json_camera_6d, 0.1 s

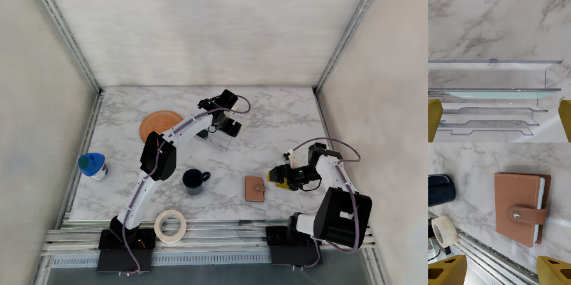R 226 150 924, -70 31 65, 71 40 58, 54. L 46 -72 1062, 21 14 97, 86 44 -25, 93. Camera 970, 2 -51 -86
{"right": {"position": [0.226, 0.150, 0.924], "rotation": [0.083, -0.861, 0.502, 0.711, 0.404, 0.576], "gripper": 0.054}, "left": {"position": [0.046, -0.072, 1.062], "rotation": [0.463, -0.886, 0.029, 0.860, 0.442, -0.254], "gripper": 0.093}}

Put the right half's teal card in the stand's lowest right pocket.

{"right": {"position": [0.226, 0.150, 0.924], "rotation": [0.083, -0.861, 0.502, 0.711, 0.404, 0.576], "gripper": 0.055}, "left": {"position": [0.046, -0.070, 1.068], "rotation": [0.466, -0.884, 0.034, 0.860, 0.443, -0.253], "gripper": 0.093}}
